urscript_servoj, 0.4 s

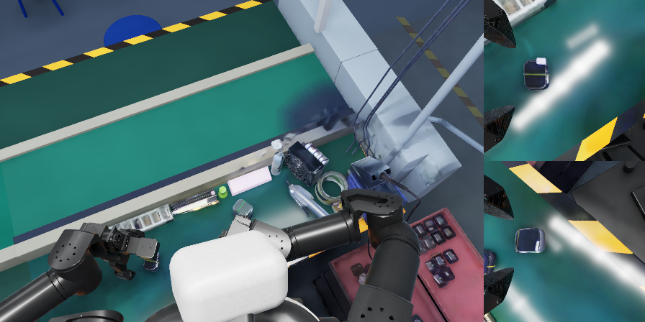R joints -66 -32 104 -129 43 39 88, 281 -36 72, 13 -4 -99, 43 90 2, 67. L joints 12 72 -19 -139 -21 38 -72, 258 269 68, -4 -16 -99, -97 23 0, 78. Camera 25 -20 1227, 42 -2 -91, -5 -100 0
servoj([-1.1507, -0.5539, 1.8206, -2.2526, 0.7515, 0.6749, 1.5372]) # right
rq_move(69) # right
servoj([0.2097, 1.2613, -0.3267, -2.4229, -0.3675, 0.6597, -1.2619]) # left
rq_move(39) # left

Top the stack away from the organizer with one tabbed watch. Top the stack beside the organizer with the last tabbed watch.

servoj([-1.1670, -0.5166, 1.9002, -2.2506, 0.8001, 0.7188, 1.5383]) # right
rq_move(73) # right
servoj([0.1421, 1.1799, -0.4237, -2.4235, -0.4449, 0.7438, -1.2941]) # left
